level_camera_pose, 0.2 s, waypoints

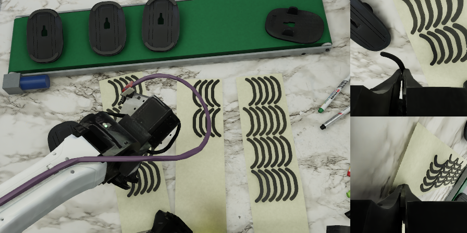R -110 838 129, -59 72 38, -52 -69 51, 0. L -193 766 216, -27 90 35, 92 35 -20, 5. Camera 852, -9 92 38, 100 9 0
R472710282441572538448431551000 L452691304473590535592535480005

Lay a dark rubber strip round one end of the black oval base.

R474712281444575535446434552000 L447691302476592532582537455000
